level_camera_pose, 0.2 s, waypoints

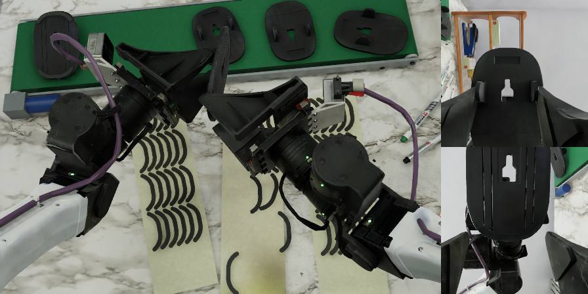R -55 618 302, -62 2 79, 7 100 2, 87. L -80 619 373, 66 -3 75, -3 -100 -1, 65. Camera 852, -9 92 38, 100 9 0
R486654326438502579507600502087 L480655343566497575497400499065

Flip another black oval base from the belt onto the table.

R485655328437504578507600501087 L480655343566497575498400498051
